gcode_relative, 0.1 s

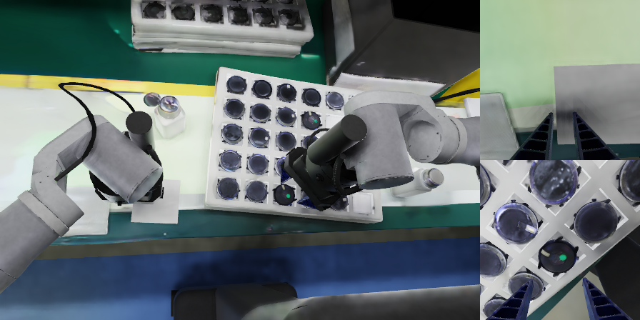R 246 -29 105, 0 0 -100, -79 -62 0, 52. L 249 300 14, 0 -1 -100, -6 -100 1, 22. Camera 128 217 739, 28 -20 -94, -5 -98 19

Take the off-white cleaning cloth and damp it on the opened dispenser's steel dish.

T2 G91 G1 X0.0 Y0.0 Z0.0 A0.0 B0.0 C0.0 S0.0
